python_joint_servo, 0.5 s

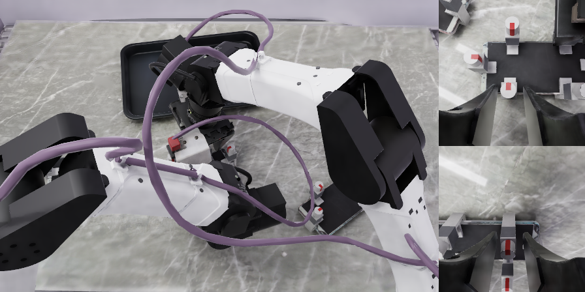R joints 45 129 106 -50 5 16, 339 28 47, 27 14 -95, 47 -88 1, 35. L joints -68 113 67 -52 -59 -99, 241 62 46, 77 39 -50, 46 -89 0, 33. Camera -116 2 711, 57 0 -82, 0 -100 0
right.servo_j([0.785, 2.259, 1.844, -0.866, 0.092, 0.283])
right.gripper.move(0.035)
left.servo_j([-1.183, 1.977, 1.173, -0.907, -1.037, -1.728])
left.gripper.move(0.033)

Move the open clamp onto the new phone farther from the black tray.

right.servo_j([0.785, 2.259, 1.844, -0.865, 0.090, 0.282])
right.gripper.move(0.000)
left.servo_j([-1.184, 1.976, 1.173, -0.932, -1.053, -1.764])
left.gripper.move(0.000)
